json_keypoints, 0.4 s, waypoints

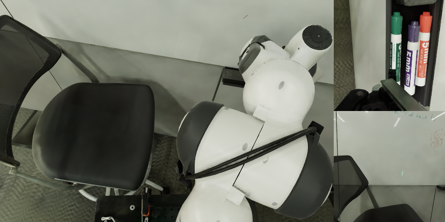R 587 -350 218, 32 -15 -93, 92 -17 35, 51. Camera 38 60 992, 46 0 -89, 1 -100 1
{"arm": {"points": [548.3, -332.2, 330.3, 554.2, -344.2, 205.9, 619.6, -356.5, 230.4]}}

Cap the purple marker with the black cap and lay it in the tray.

{"done": true}
